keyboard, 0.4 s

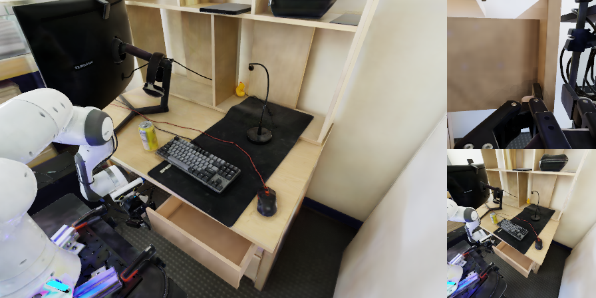R -275 775 479, 73 -9 -68, -68 0 -73, 28. Camera 631, 0 63 77, 100 -1 0

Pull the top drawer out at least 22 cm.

> f1
